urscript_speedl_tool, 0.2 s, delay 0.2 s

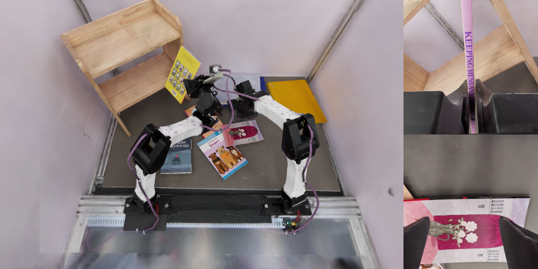R 181 872 577, -9 90 43, 98 0 19, 83. L -74 620 596, -51 -14 85, 67 56 49, 5. Camera 938, -2 88 48, 100 2 0

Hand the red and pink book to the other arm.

speedl(in_tool([-0.006, 0.000, 0.086, 0.00, -0.01, 0.00]), a=5) # right
rq_move(16) # right
speedl(in_tool([-0.031, -0.006, 0.214, 0.02, 0.01, -0.07]), a=5) # left
rq_move(255) # left
